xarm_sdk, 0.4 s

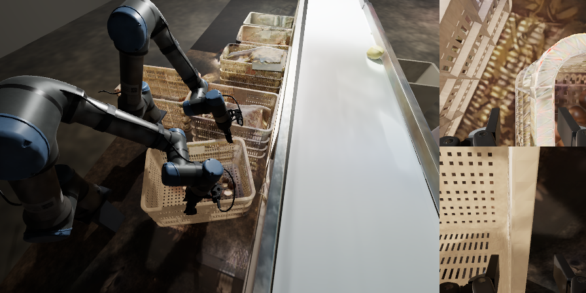R 430 -161 273, -37 -17 -91, 43 -90 0, 49. L 511 272 271, 26 12 -96, 43 -90 0, 50. Camera 670 -434 1122, -18 59 -79, 95 30 0
right.set_servo_cartesian([430.3, -161.2, 273.3, -179.8, 24.2, 25.6])
right.set_gripper_position(471)
left.set_servo_cartesian([511.0, 272.3, 270.9, 179.8, -16.5, 25.6])
left.set_gripper_position(484)

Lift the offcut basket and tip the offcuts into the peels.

right.set_servo_cartesian([430.2, -161.0, 239.5, -179.8, 24.2, 25.6])
right.set_gripper_position(234)
left.set_servo_cartesian([510.9, 272.0, 236.3, 179.8, -16.5, 25.6])
left.set_gripper_position(232)
